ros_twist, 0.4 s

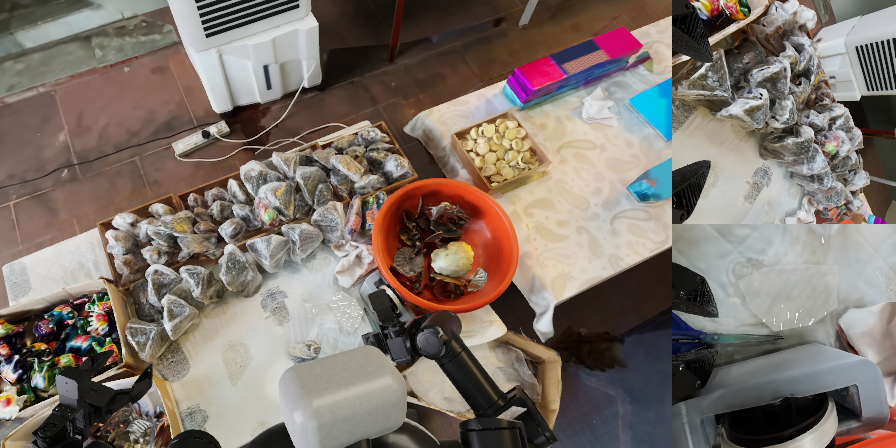R 340 -123 19, 32 13 -94, 34 -94 -2, 32. L 267 448 247, 75 -29 -60, -36 -93 0, 92. Camera 40 10 1389, 42 -3 -91, -5 -100 1

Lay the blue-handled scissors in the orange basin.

right_twist: {linear: {x: -0.001, y: -0.001, z: -0.019}, angular: {x: 0.00, y: 0.00, z: 0.00}}
right_gripper: {position: 0.033}
left_twist: {linear: {x: 0.000, y: 0.000, z: 0.000}, angular: {x: 0.00, y: 0.00, z: 0.00}}
left_gripper: {position: 0.092}
